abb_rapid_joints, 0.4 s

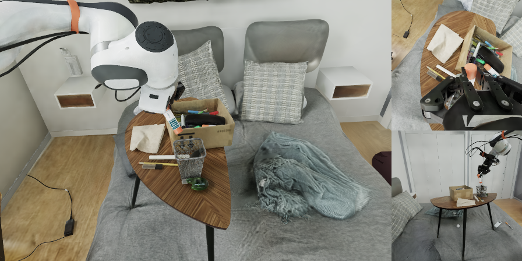R joints -39 28 30 -84 24 112 63, 712 -54 232, 23 55 -80, 95 4 30, 26. Camera 462 -728 652, 38 72 -58, 88 -47 0
MoveAbsJ [-38.7,27.5,29.6,-83.8,23.9,111.6,63.1], vmax, fine, tool0;
g_MoveTo 25.5;

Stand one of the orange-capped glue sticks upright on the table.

MoveAbsJ [-50.0,20.8,29.7,-98.6,42.9,110.8,61.1], vmax, fine, tool0;
g_MoveTo 15.1;
